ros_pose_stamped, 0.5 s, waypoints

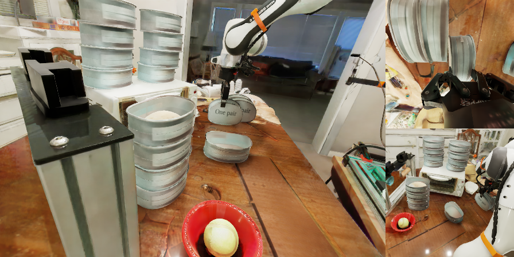R 601 -298 99, -2 3 -100, -28 96 3, 57. Camera 443 549 363, 29 -85 -44, -92 -37 10
pose: {position: {x: 0.6008, y: -0.2980, z: 0.0989}, orientation: {x: 0.142, y: -0.990, z: -0.014, w: 0.006}}
gripper: {position: 0.0574}

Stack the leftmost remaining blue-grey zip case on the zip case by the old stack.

pose: {position: {x: 0.6068, y: -0.3028, z: 0.0942}, orientation: {x: 0.132, y: -0.991, z: -0.003, w: 0.002}}
gripper: {position: 0.0169}
